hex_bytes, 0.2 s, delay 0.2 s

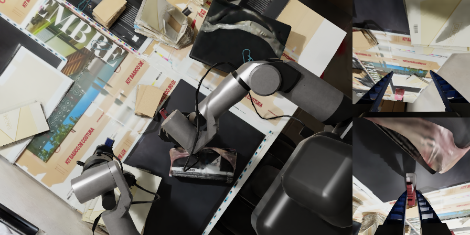R -4 1297 103, -11 98 14, -79 0 -61, 23. L -239 1181 -17, -21 96 17, -42 7 -90, 102. Camera 1352, 1 100 10, 100 -1 0

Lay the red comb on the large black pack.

6FA66E63081E7E9883E2E82C80F7F57FC83F8A4000
